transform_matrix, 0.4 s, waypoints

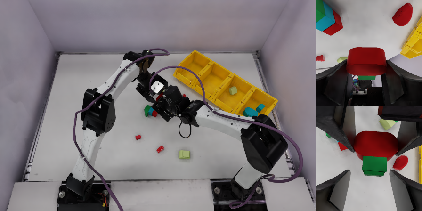R 345 -38 109, 66 34 -67, 67 -67 32, 66. L 385 -9 113, -4 -44 -90, 62 -72 32, 63. Camera -149 25 952, 51 -2 -86, -2 -100 1
right matrix: 0.341 0.673 0.657 0.345 0.664 -0.667 0.339 -0.038 0.666 0.320 -0.674 0.109; gripper: 0.066
left matrix: 0.786 0.617 -0.041 0.385 0.542 -0.719 -0.435 -0.009 -0.298 0.320 -0.899 0.113; gripper: 0.063

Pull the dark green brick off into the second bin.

right matrix: 0.328 0.649 0.686 0.358 0.638 -0.688 0.346 -0.028 0.697 0.324 -0.640 0.119
left matrix: 0.762 0.644 -0.072 0.386 0.551 -0.702 -0.451 -0.009 -0.341 0.304 -0.889 0.106; gripper: 0.021
